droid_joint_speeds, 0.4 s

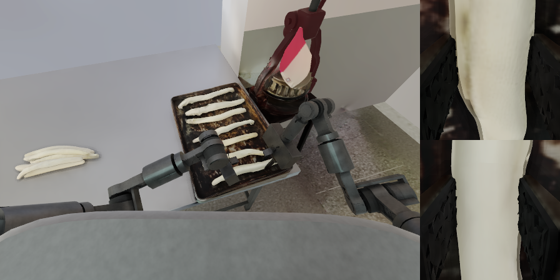R joints 139 -78 -113 -74 42 115 -81, 463 -236 88, -6 21 -98, 96 30 0, 28. L joints -113 -111 157 -81 -12 91 -5, 420 -73 79, 12 -27 -96, -92 -39 0, 32. Torso joints 428. Base. Camera 63 -2 808, 59 2 -81, 1 -100 -1

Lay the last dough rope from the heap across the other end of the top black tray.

[-0.03, 0.01, -0.02, 0.04, -0.01, -0.07, -0.03, 0.71, 0.07, -0.02, -0.05, 0.04, 0.08, -0.04, 0.08, 0.66, 0.000, 0.000, 0.000, 0.000]
